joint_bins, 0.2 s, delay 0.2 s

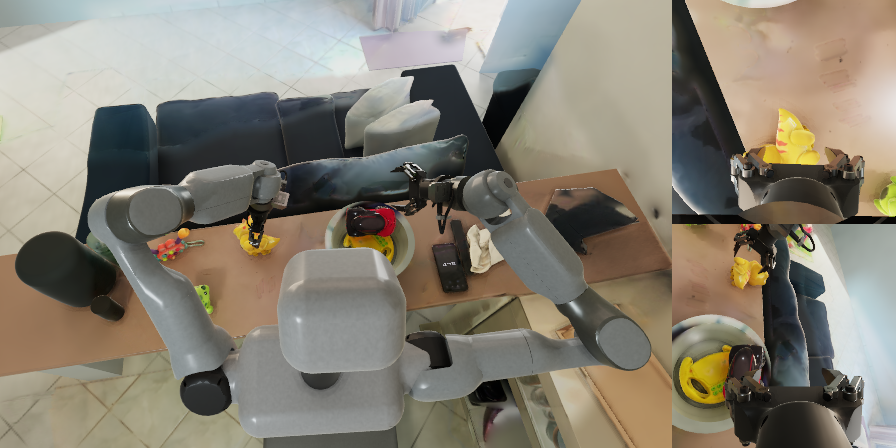R joints 112 10 -119 118 39 -23 -60, 455 -208 315, 51 48 -71, 81 1 59, 89. L joints 103 75 -57 -101 -60 26 53, 437 177 113, -2 14 -99, -98 20 4, 89. Camera -98 -22 1190, 46 -3 -89, -6 -100 0

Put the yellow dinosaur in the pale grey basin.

127 127 129 129 127 128 128 255 128 128 128 128 128 128 128 255
